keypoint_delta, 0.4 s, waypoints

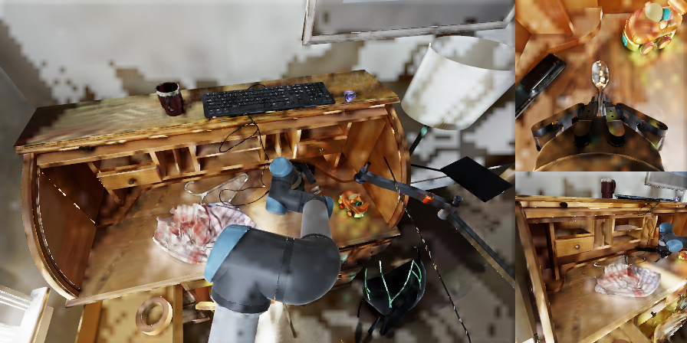R 202 856 645, 44 86 25, 33 10 -94, 7. Camera 1054, 0 74 67, 100 1 0

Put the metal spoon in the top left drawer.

R508468479502500494497498507
